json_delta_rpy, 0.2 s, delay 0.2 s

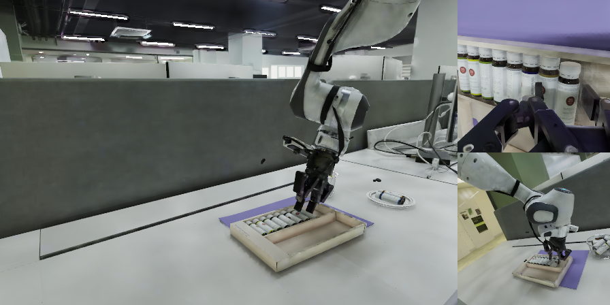R 595 -54 35, 5 45 -89, -8 -89 -45, 40. Camera 150 499 354, 80 -55 -22, -57 -82 -2

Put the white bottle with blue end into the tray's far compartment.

{"arm": {"position": {"x": -8.3, "y": -31.5, "z": 18.6}, "rotation": {"roll": -4.1, "pitch": -6.1, "yaw": 15.0}, "grip": 0.00}}
